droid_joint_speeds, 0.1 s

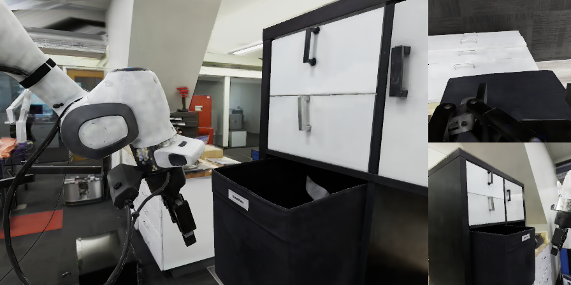R joints 0 -22 3 -158 9 155 1, 450 32 266, 30 6 -95, 6 99 9, 88. Camera 247 -462 539, 48 87 -15, 88 -48 1

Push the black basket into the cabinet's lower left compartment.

[-0.05, 0.45, 0.04, 0.04, -0.08, 0.90, -0.02, 0.00]
